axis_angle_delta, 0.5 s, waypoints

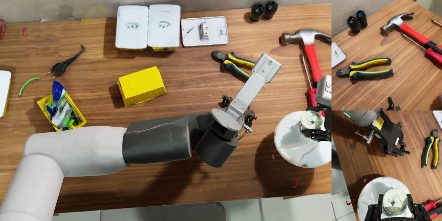R 344 -307 173, 13 48 -87, 97 -26 0, 42. L 405 -182 69, 48 -33 -82, -57 -82 0, 22. Camera 133 -10 952, 28 1 -96, 3 -100 0

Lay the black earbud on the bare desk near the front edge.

right position: 0.0 0.2 0.0; rotation: 0.05 0.27 0.96 0.2; gripper: 0.0
left position: -11.0 5.6 1.8; rotation: -0.01 0.02 -1.00 11.9; gripper: 2.0
